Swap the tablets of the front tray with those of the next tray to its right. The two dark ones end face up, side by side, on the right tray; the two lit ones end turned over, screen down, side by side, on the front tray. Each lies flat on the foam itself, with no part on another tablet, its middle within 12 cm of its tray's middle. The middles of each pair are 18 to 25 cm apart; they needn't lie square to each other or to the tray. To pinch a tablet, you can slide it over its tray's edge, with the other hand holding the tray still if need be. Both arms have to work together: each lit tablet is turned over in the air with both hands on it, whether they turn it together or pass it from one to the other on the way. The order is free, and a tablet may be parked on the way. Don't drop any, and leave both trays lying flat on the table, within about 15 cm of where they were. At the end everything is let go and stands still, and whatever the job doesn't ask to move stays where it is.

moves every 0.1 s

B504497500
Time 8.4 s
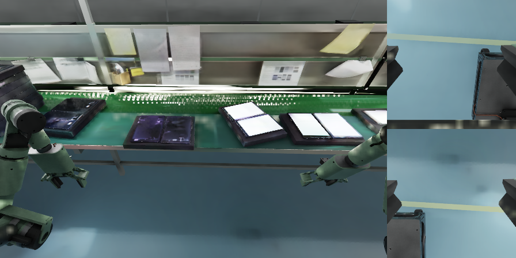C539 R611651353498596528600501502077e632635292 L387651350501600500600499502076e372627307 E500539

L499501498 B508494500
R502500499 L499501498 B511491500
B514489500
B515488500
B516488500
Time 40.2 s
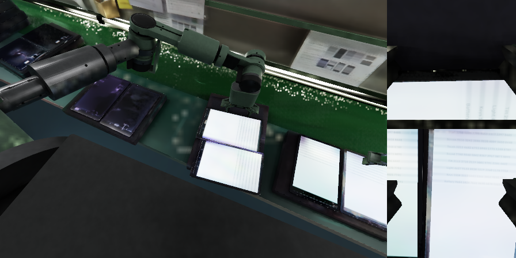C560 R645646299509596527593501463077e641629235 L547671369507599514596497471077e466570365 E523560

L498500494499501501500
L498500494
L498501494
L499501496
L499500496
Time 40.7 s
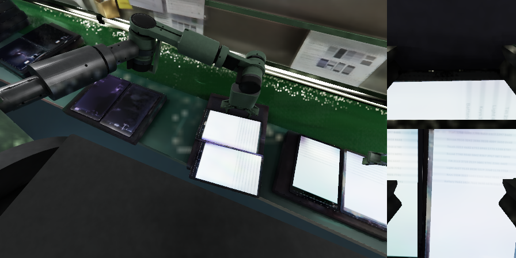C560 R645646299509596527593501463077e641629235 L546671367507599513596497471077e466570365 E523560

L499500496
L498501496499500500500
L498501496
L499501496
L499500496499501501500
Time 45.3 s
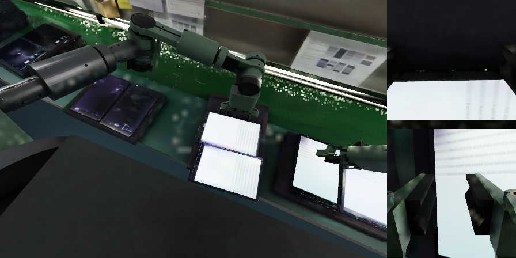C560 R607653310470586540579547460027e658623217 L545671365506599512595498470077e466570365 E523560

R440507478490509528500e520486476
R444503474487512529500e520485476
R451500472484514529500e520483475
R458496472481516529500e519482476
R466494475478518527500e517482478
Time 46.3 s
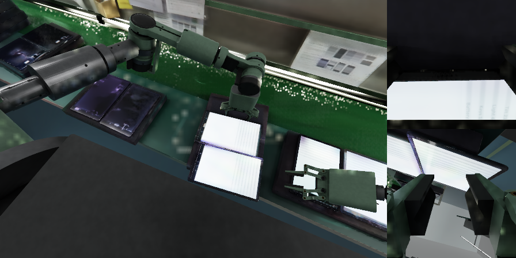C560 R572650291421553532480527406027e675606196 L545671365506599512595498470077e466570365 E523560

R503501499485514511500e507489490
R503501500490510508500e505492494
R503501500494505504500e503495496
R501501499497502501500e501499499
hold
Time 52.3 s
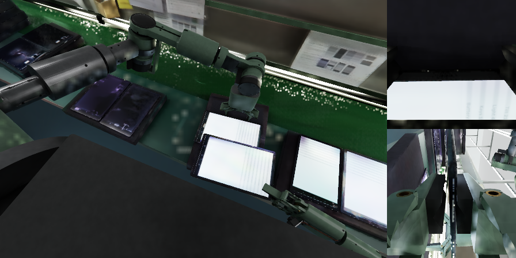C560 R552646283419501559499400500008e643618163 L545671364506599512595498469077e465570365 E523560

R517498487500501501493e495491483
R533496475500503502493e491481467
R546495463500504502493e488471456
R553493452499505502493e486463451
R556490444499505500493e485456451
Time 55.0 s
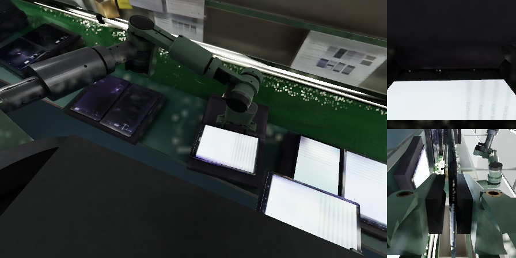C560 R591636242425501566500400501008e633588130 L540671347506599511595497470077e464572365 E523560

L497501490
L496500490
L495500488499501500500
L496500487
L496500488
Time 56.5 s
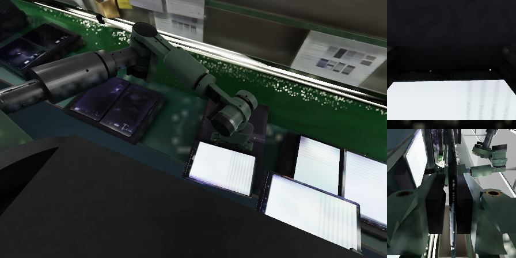C560 R591636242425501566500400501008e633588130 L534671328506599510595497470077e466574363 E523560

L499497498
L501494505
L502482505
L502470504
L492461506
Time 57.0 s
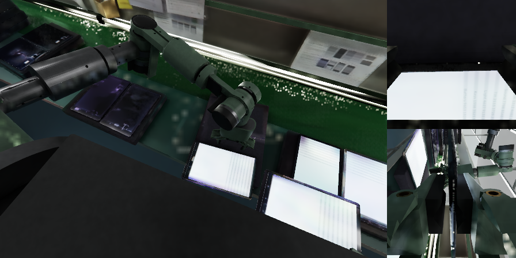C560 R591636242425501566500400501008e633588130 L532663328506599509595497469077e466570365 E523560

L482456508
L489474507
L498493504
L500500501
hold
L500500502499500500500e498501501
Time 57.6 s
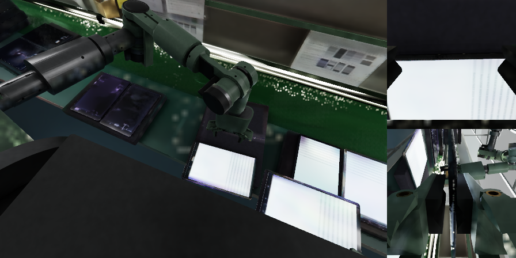C560 R591636242425501566500400501008e633588130 L529653329506599509595497469077e463564369 E523560

L500500506498501500500e493504503
L499501512498501499500e487509506
L497502519497501499500e479513509
L494503526496502499500e472516511
L491504532495502498500e465519513
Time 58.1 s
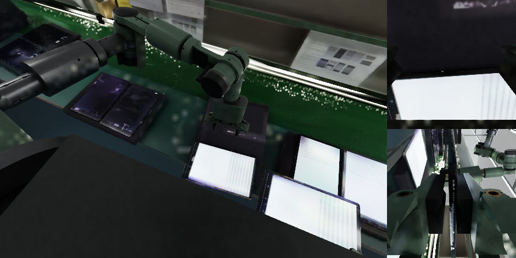C560 R591636242425501566500400501008e633587130 L527654339508600503594494465077e452571373 E523560

L486507539495501497500e459521513
L480509545496501497500e454522511
L472510551497502498500e450522509
L464512556497501498500e446522506
L455515559498500499500e442520503
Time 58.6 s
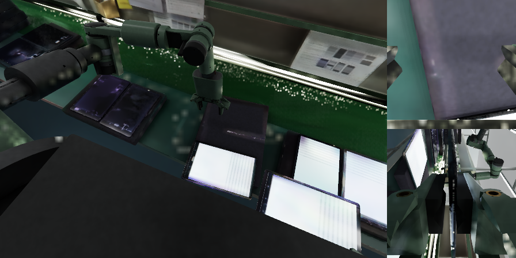C560 R591636242425501566500400501008e633587130 L515658362513599497591487462077e429581378 E523560

L446516560499501499500e441518500
L438516561500501500500e439515497
L430515560501501501500e440512494
L424513556502501502500e440508491
L420512551503501502500e442504489
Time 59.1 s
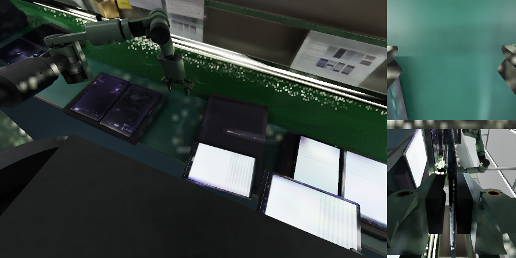C560 R591636242425501566500400501008e633587131 L477666397512599499589489457077e395588375 E523560

L418509546503502503500e446501487
L418505540503501504500e451498487
L423502534503501504500e456496487
L429500528502502504500e463494487
L438499522502502504500e469493489
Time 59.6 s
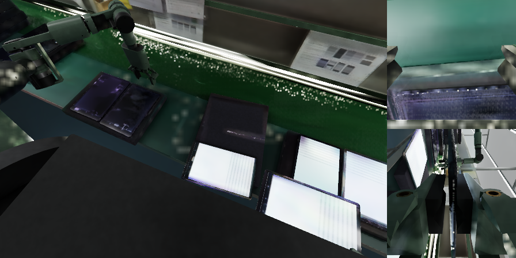C560 R591636242425501566500400501008e633587131 L440668415506600503588496452077e372587369 E523560

L450497517502501504500e476494491
L463497511501501503500e483495493
L479498506e489497496
L492500503e495499498
L498500501
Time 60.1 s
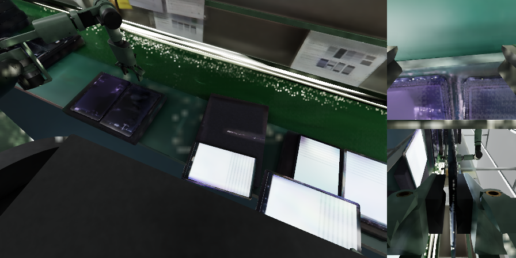C560 R591636242425501566500400501008e633587131 L424667421502600505587501451077e365585365 E523560

hold
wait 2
L499505498e498502497
L499514492e495506494
L499516490e495506493
L499508494e497503496
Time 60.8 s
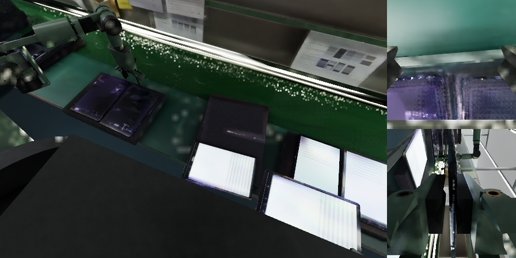C560 R591636242425501566500400501008e633587131 L423671418502600505588501452077e363587364 E523560

hold
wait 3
L499501501
L500502501501500500500
L500502500
L499503500
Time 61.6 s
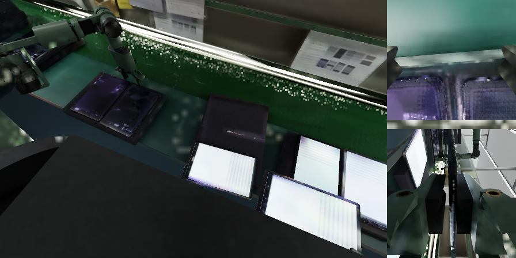C560 R591636242425501566500400501008e633587131 L423672418502600506588501452077e363587363 E523560

L499503500
L500503500
L500503500
hold
L500502500
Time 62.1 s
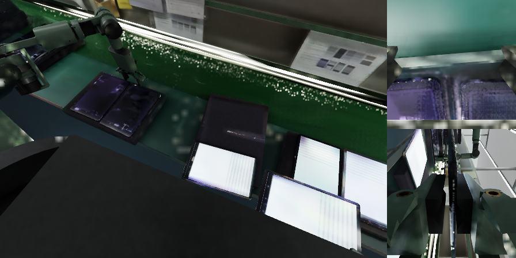C560 R591636242425501566500400501008e633587131 L423673418502600506587501452077e363587363 E523560

L500503500
L500503500
L500500500
L500500500
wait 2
L497501495
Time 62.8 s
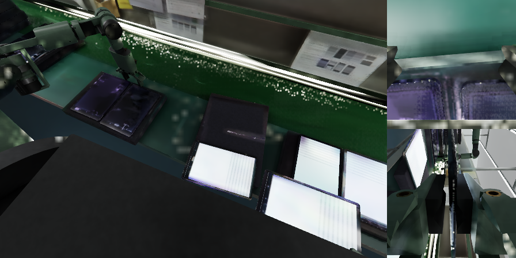C560 R591636242425501566500400501008e633587130 L424673418502600507587501452077e363587363 E523560

L494501489500499500500
L493501487500498500500
L493501487
L492501486499499501500
L493501487
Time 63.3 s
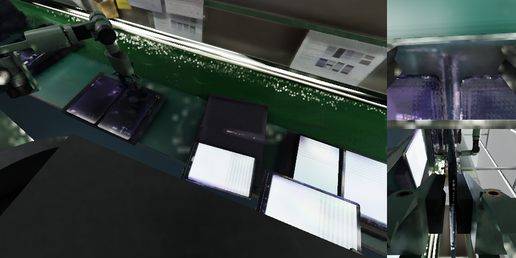C560 R591636242425501566500400501008e633587131 L421673413502600508589502455077e357587359 E523560

L494501487499499500500
L493502486500498500500
L493501487
L492501486499499500500
L492502485
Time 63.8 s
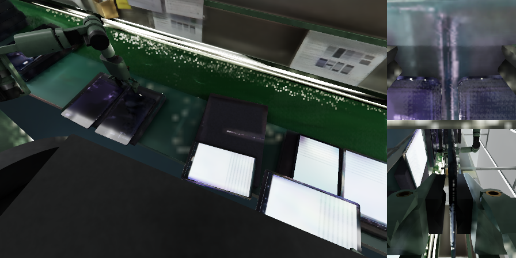C560 R591636242425501566500400501008e633587131 L418673407503600508591501458077e353586356 E523560

L493502488499499501500
L497498496
L501495502
L501482503500500500460
L501470502500500500460
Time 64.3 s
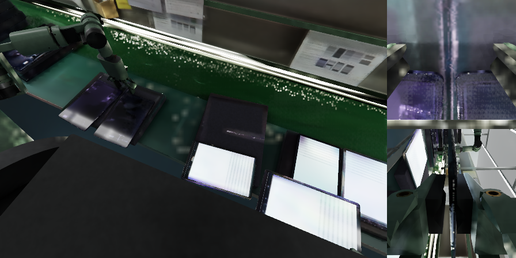C560 R591636242425501566500400501008e633587131 L416668404501600506591502458058e351584356 E523560

L500462502500500500462
L500456501500500500481
L500474501
L501493502
hold
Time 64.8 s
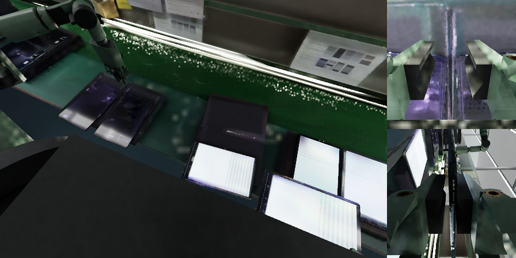C560 R591636242425501566500400501008e633587131 L417655405501600506591501458027e350578358 E523560

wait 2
L498500499501499499500e495498496
L496498498502498495500e484494489
L492493497503496492500e472487480
L489486497504494490500e464477474
L490477497506495488500e460467469
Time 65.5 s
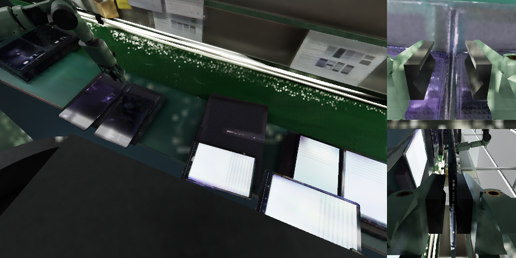C560 R591636242425501566500400501008e633587131 L414650404514598513593491464027e339570350 E523560

L493467497508496487500e461457467
L500460495508497488500e466448469
L510455493508500489500e475443475
L519454490508503489500e484442480
L525458486506504490500e492445487
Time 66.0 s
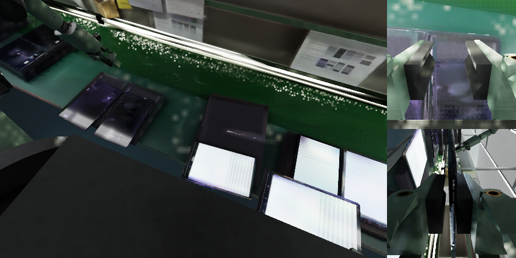C560 R591636242425501566500400501008e633588131 L420626400537589528589475461027e324544336 E523560

L527466484503505493500e499453494
L524475486502505495500e503465499
L515486491501502497500e502480499
L505496496e501493500
hold
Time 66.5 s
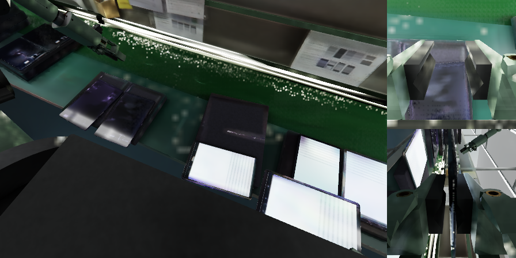C560 R591636242425501566500400501008e633588131 L429616396545585528585470456027e324530335 E523560

hold
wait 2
L500502500500500499500e499504499
L502508499499499497500e497509497
L504515497498498494500e496514496
L505521496497497492500e494519493
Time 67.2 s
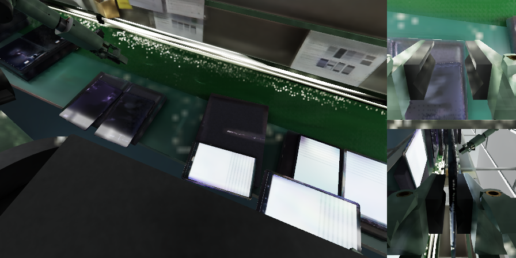C560 R591636242425501566500400501008e633587131 L431619395549583527584465458027e323533333 E523560

L504529494496495490500e493524489
L503532492496494488500e491527484
L500535488495492487500e490529478
L496537484495490487500e489530471
L492537481496489486500e489530464
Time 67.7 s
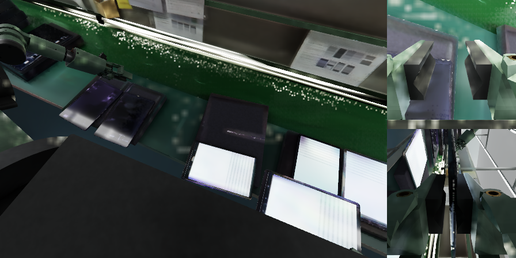C560 R591636242425501566500400501008e633587131 L432635390563572529578444472027e319548323 E523560

L487536477497488486500e489527457
L481534473497487486500e491523450
L476530468498486487500e492518445
L472524465497483487500e495512440
L469518462499483489500e498505438
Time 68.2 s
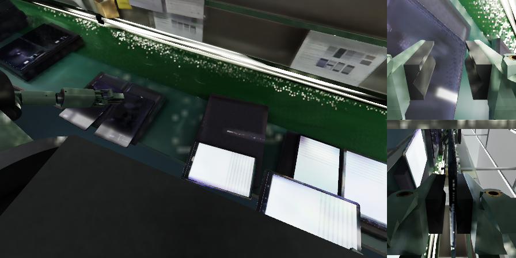C560 R591636242425501566500400501008e633587131 L420652374570554546563423494027e315559293 E523560

L467513459501485491500e502501435
L466507458500484491500e505495437
L467500458503485493500e509489440
L468495459503485494500e511486444
L471491461502487495500e513483449
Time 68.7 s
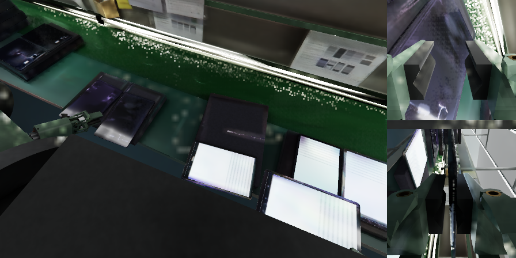C560 R591636242425501566500400501008e633587131 L404653354562542566551414507027e318556263 E523560

L474489465502488496500e514483455
L479488469503490498500e514484463
L484489475503492498500e513486471
L488491482502494499500e510490479
L493495490501497499500e506493488
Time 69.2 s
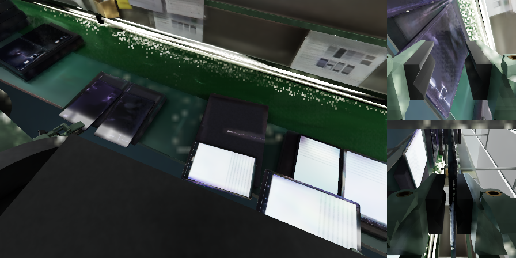C560 R591636242425501566500400501008e633587131 L393648340552536577546412511027e325549245 E523560

L497499496e502497496
hold
hold
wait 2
L499503500501497499500e504507494
L496512500504492495500e512527484
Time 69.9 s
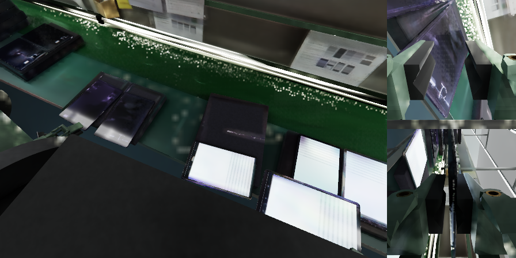C560 R591636242425501566500400501008e633587131 L392648338550533580543410511027e328553242 E523560

L497522498507486489500e523553475
L506531494509482485500e535572472
L520535490510481482500e548582475
L535533488510483481500e556582482
L545527487509486482500e558572490
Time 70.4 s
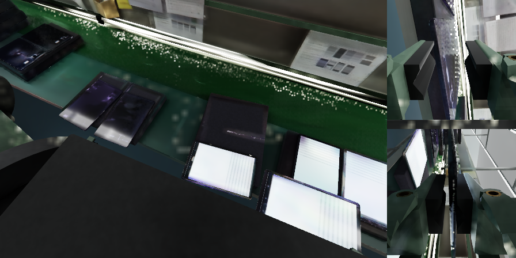C560 R591636242425501566500400501008e633587131 L401665333528507596512401504027e348588231 E523560

L544519489507490485500e551555496
L531509493504494490500e533532499
L513503498502498496500e513512500
hold
hold
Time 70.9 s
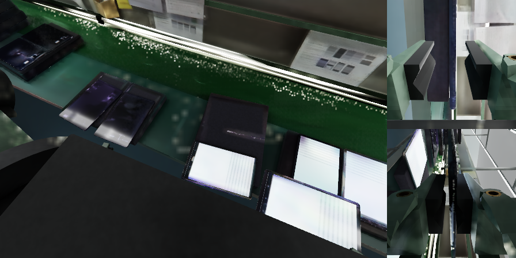C560 R591636242425501566500400501008e633587131 L412669330521499598499400499027e361602230 E523560

hold
hold
L501500506
L502500512
L503500514500501500500
L502500510e491503511
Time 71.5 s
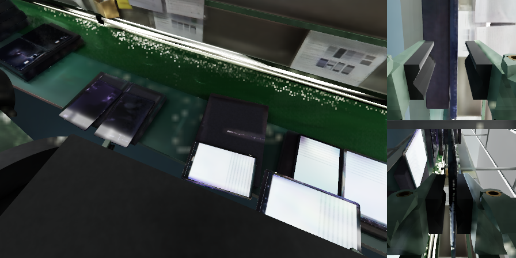C560 R591636242425501566500400501008e633587131 L412670334522500598500400500027e360603232 E523560

L502500510e492504512
L503500513
L504500514
L503500512
L501500507500500500473
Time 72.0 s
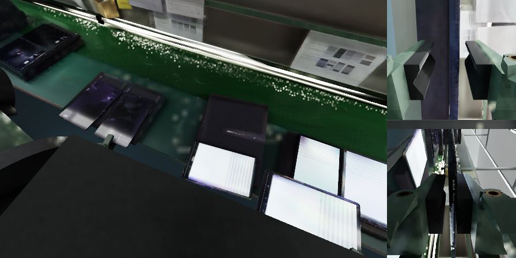C560 R591636242425501566500400501008e633587131 L414670340522499597500400500027e359605236 E523560

L500500502500500500473
L500500500500500500484
L500500500500500500493
L500500500500500500493
L500500500500500500493
L500496500
L500492500
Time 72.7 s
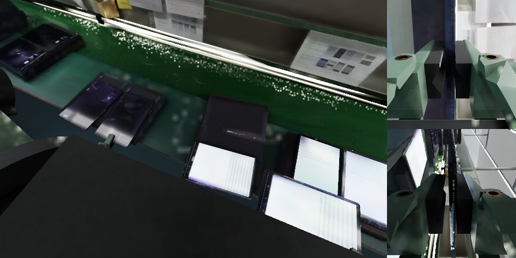C560 R591636242425501566500400501008e633587131 L414669341522500598500400500008e358604235 E523560

L500485500e489490500
L500477500e486485498
L506465497
L513456493
L508474495
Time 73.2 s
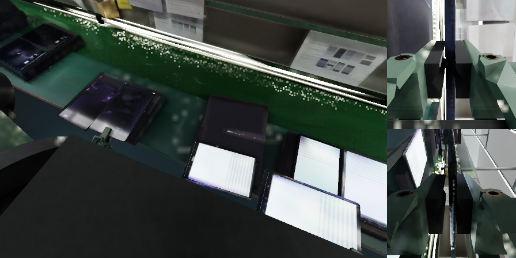C560 R591636242425501566500400501008e633587131 L416654340522500598501400500008e354596231 E523560

L501495498
hold
L500498500
hold
hold
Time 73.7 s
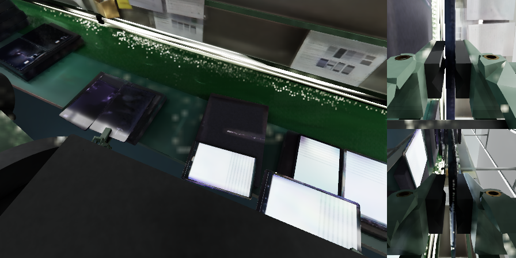C560 R591636242425501566500400501008e633587131 L417653339522501597500400501008e353596232 E523560

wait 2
L508499504500503498493e496503506
L531496514502512494493e488513524
L559492523504522490493e480525548
L581487527505531489493e476532571
L592484524505538491493e476531590
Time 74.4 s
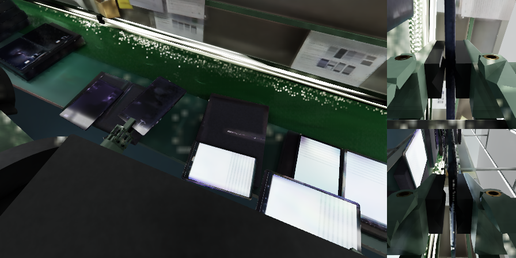C560 R591636242425501566500400501008e633587131 L445649348556490582485401499008e346605255 E523560

L591483518505541495493e479524605
L580487515505541501493e485513613
L565493516506538507493e491499613
L546499520506531512493e497485605
L529502527507523515493e499474590
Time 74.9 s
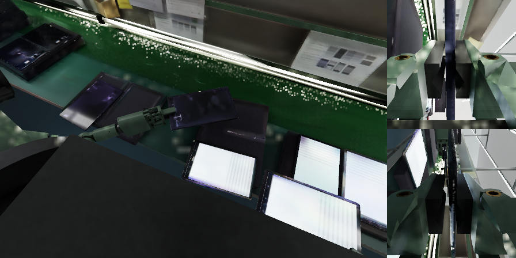C560 R591636242425501566500400501008e633587131 L481647357596496527495400502008e339607309 E523560

L515503531507516515493e501470571
L506501530506510513493e501473550
L502500520504505508493e501482528
L501499508502502502493e501494511
L500499502
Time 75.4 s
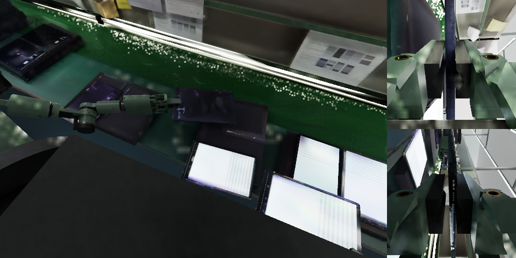C560 R591636242425501566500400501008e633587131 L483647367599510513510401494008e340597330 E523560

hold
hold
hold
L504500501499501500493e503501503
L513502502499504500493e511504513
L525504504499507500493e521505526
